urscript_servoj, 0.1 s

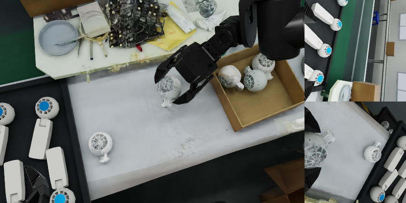R joints 56 -113 -42 -115 -45 10 41, 431 -181 119, 12 58 -81, 98 8 19, 61. L joints 3 7 8 -156 15 77 -3, 474 224 200, 94 -14 -30, -14 -99 2, 94. Camera 233 21 889, 24 -19 -95, -61 -79 0
servoj([0.9694, -1.9771, -0.7342, -2.0027, -0.7894, 0.1695, 0.7151]) # right
rq_move(89) # right
servoj([0.0449, 0.1292, 0.1470, -2.7264, 0.2648, 1.3373, -0.0440]) # left
rq_move(0) # left

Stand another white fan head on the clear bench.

servoj([1.1749, -2.0190, -0.8182, -1.9037, -0.6930, -0.0674, 0.6602]) # right
rq_move(125) # right
